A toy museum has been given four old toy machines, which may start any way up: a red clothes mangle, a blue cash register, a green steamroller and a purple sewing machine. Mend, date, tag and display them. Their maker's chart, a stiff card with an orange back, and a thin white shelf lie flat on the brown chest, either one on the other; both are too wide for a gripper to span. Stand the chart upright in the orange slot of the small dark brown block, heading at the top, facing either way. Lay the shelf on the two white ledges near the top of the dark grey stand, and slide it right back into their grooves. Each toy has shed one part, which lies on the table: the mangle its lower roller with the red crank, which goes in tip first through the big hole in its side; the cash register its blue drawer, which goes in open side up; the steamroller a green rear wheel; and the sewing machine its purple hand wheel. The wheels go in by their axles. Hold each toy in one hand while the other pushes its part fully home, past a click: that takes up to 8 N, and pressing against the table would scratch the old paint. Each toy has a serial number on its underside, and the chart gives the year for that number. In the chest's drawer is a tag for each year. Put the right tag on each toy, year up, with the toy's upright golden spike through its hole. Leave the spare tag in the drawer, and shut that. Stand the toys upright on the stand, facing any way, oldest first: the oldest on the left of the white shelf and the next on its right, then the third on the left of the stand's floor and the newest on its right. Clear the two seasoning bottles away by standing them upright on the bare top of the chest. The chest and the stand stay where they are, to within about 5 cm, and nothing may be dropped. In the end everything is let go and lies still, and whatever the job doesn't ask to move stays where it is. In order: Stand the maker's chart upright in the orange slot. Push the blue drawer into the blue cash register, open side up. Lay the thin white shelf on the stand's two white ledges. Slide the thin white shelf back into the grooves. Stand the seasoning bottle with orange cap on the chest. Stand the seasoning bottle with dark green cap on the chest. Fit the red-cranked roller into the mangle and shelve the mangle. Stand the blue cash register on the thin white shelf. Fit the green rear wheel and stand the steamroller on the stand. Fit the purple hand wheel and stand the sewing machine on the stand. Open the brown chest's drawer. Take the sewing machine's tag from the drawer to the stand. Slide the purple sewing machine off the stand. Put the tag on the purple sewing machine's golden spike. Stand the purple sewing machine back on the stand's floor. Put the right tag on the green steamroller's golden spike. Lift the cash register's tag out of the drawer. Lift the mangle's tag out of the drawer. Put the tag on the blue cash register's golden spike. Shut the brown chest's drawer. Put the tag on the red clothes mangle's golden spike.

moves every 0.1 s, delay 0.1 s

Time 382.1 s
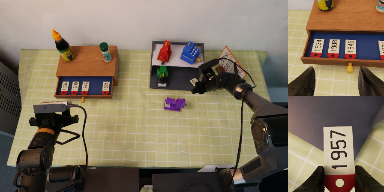C566 R563700350482592534589500546029 L429657311491556582600505507041

R490463482507478504490
R491468482507478503490
R492472480507478502490
R493476479506478501490
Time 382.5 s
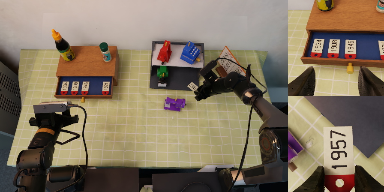C566 R560694341471591529574503567029 L429657311491556582600505507041

R494479479506478501490
R494480479506479502490
R493481479506479502490
R495482488506486502490
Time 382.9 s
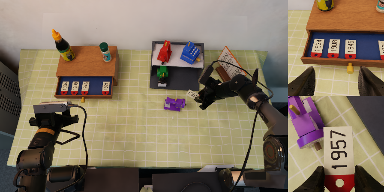C566 R557692332463591521555503584029 L429657311491556582600505507041

R494484490506487502490
R493484492506489503490
R492485492506488503490
R494485496506492502490
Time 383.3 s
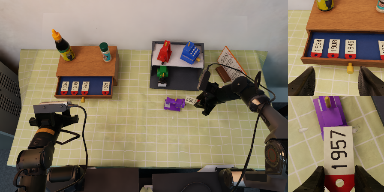C566 R555692326458590515540504592029 L429657311491556582600505507041

R494487502506496502490
R493488506506499501490
R491489508506500501490
R491491509506501501490
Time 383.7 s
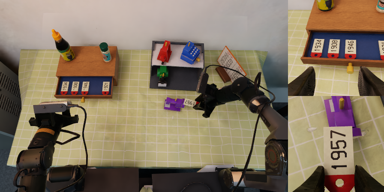C566 R554691324457589512534504594029 L429657311491556582600505507041

R491492511506501501490
R493492511505502501490
R495491510505502501490
R497490510505503501490
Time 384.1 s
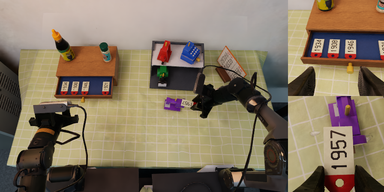C566 R551692324456589511532504595029 L429657311491556582600505507041

R498489510505503501490
R499489510505502501490
R499489510505502501490
R499490509505502501490
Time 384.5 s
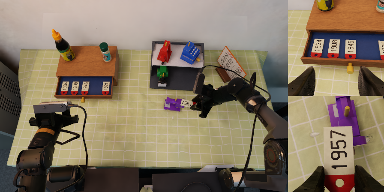C566 R551692325456589512533504594029 L429657311491556582600505507041

R499491508504502501490
R500493505503501501490
R500495503
R500498501
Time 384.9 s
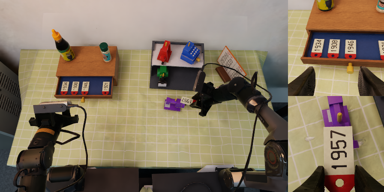C566 R551690326456588516535501594029 L429657311491556582600505507041

hold
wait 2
R492500503
R483500506
R477500509
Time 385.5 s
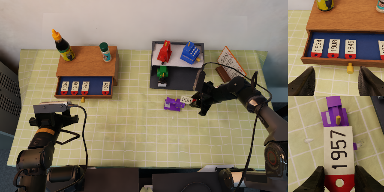C566 R549689327455588517534500594029 L429657311491556582600505507041

R475502509
R477505509
R479506508
R486506506
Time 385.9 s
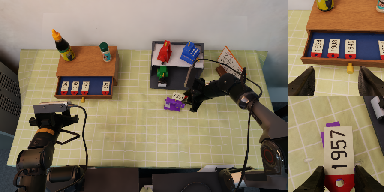C566 R541688331454587517535500594029 L429657311491556582600505507041

R489507505
R491508504
R492508504
R493508503
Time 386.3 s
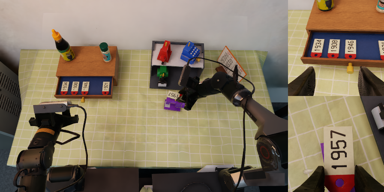C566 R536689332454587517535500594029 L429657311491556582600505507041

R494508503
R495508503
R495509503
R496508502
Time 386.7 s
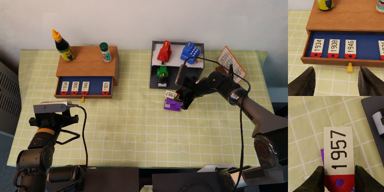C566 R534689333454587517535500594029 L429657311491556582600505507041

R498507502
R500507501
R501506501
R502506500
